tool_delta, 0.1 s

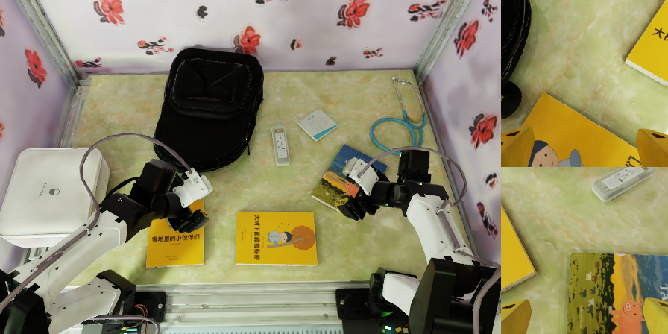R 247 838 427, -57 69 45, 53 -10 84, 76. L -134 841 391, 47 78 42, 54 12 -83, 69. Camera 942, 0 86 51, 100 0 0

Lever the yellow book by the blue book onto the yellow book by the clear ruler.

R495450503526499483499 L512535512483494518499
